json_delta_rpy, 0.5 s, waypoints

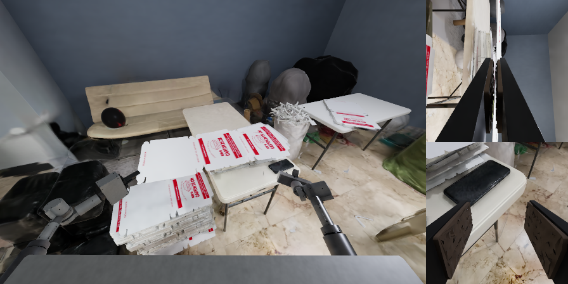R 592 -439 111, 72 -37 -58, -46 -89 0, 44. L 570 408 158, 80 -60 -6, 3 -7 100, 2. Base. Camera 80 0 781, 77 0 -63, 0 -100 0

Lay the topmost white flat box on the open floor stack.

{"right": {"position": {"x": 0.2, "y": 0.1, "z": 0.2}}, "left": {"position": {"x": -90.5, "y": 167.0, "z": 3.0}, "rotation": {"roll": 0.5, "pitch": 0.2, "yaw": 3.5}, "grip": 0.00}}
